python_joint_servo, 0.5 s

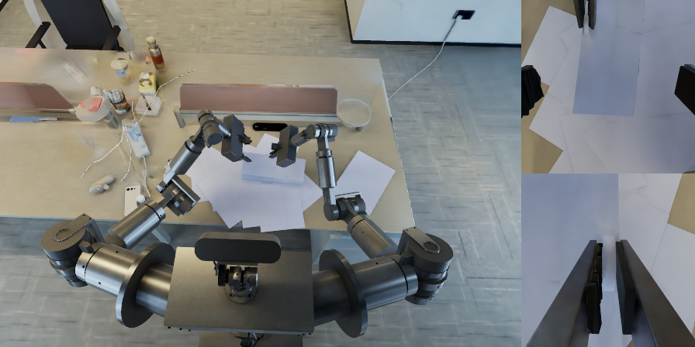R joints 149 -93 -86 -59 14 102 -67, 593 -71 180, 17 49 -85, 99 -8 14, 8. L joints 23 101 -58 -69 -36 107 28, 546 34 283, 14 -47 -87, -99 -3 -14, 85. Camera -166 -46 1362, 49 2 -87, 4 -100 0
right.servo_j([2.601, -1.618, -1.500, -1.032, 0.239, 1.775, -1.162])
right.gripper.move(0.008)
left.servo_j([0.398, 1.758, -1.019, -1.198, -0.623, 1.867, 0.483])
left.gripper.move(0.085)

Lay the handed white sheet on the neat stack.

right.servo_j([2.589, -1.620, -1.440, -1.104, 0.114, 1.767, -1.018])
right.gripper.move(0.000)
